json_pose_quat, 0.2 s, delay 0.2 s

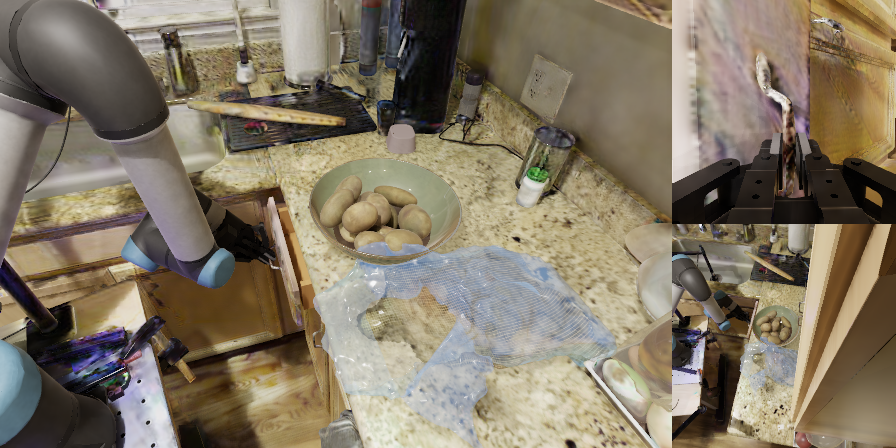R 428 272 -117, 57 -30 -77, -76 18 -63, 9. Camera 259 -353 606, 36 62 -70, 86 -50 0
{"arm": {"position": [0.428, 0.272, -0.117], "rotation": [0.145, -0.560, 0.755, -0.309], "gripper": 0.009}}

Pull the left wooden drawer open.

{"arm": {"position": [0.393, 0.280, -0.116], "rotation": [0.135, -0.569, 0.759, -0.288], "gripper": 0.000}}
